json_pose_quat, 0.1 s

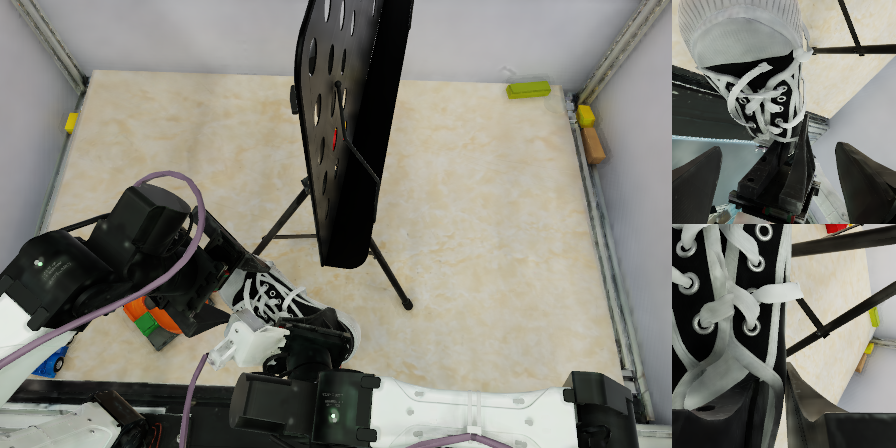R 164 -15 190, 83 17 -54, 56 -38 74, 11. L 186 102 257, 31 -40 -86, 66 -56 50, 82. Camera -7 -29 884, 42 0 -91, 3 -100 1
{"right": {"position": [0.164, -0.015, 0.190], "rotation": [0.201, 0.706, 0.520, 0.437], "gripper": 0.011}, "left": {"position": [0.186, 0.102, 0.257], "rotation": [0.257, 0.882, 0.391, 0.063], "gripper": 0.082}}

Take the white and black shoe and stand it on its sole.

{"right": {"position": [0.175, -0.011, 0.219], "rotation": [0.231, 0.698, 0.470, 0.488], "gripper": 0.000}, "left": {"position": [0.183, 0.095, 0.263], "rotation": [0.277, 0.879, 0.386, 0.048], "gripper": 0.083}}
